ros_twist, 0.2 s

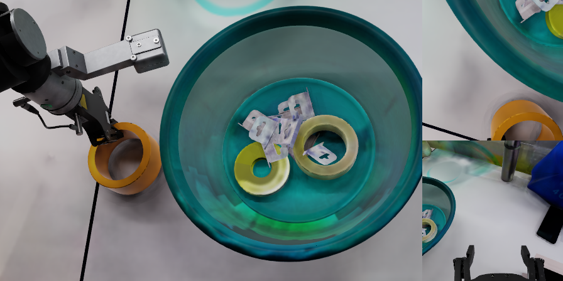R 365 -421 250, 75 30 -59, 39 -92 1, 70. L 406 191 53, 0 -1 -100, -92 -38 0, 12. Camera 172 -189 724, 29 30 -91, 10 -95 -28

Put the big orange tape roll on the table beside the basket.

right_twist: {linear: {x: 0.000, y: 0.000, z: 0.000}, angular: {x: 0.00, y: 0.00, z: 0.00}}
right_gripper: {position: 0.070}
left_twist: {linear: {x: 0.000, y: 0.002, z: -0.026}, angular: {x: 0.00, y: 0.00, z: 0.00}}
left_gripper: {position: 0.000}
